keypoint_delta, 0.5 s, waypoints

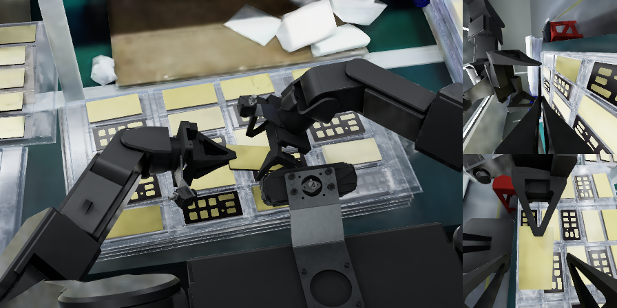R 43 1054 843, -58 81 -10, -16 0 99, 95. L -6 1052 835, 96 25 15, -24 97 -6, 4. Camera 1170, 0 78 62, 100 0 0

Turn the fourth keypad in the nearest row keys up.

R506504503493493493492495502 L498501499505490484493516514
